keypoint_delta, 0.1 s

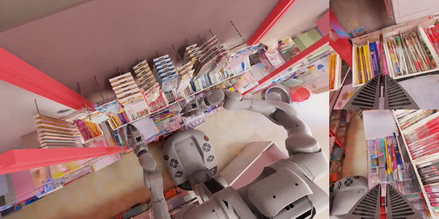R 128 1024 217, -51 85 -12, -29 -4 96, 13. L -232 983 125, -47 54 70, 88 29 36, 8. Camera 1310, 0 97 24, 100 0 0

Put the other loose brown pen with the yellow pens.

R477491512516506499515507489 L452516490484474508500483510
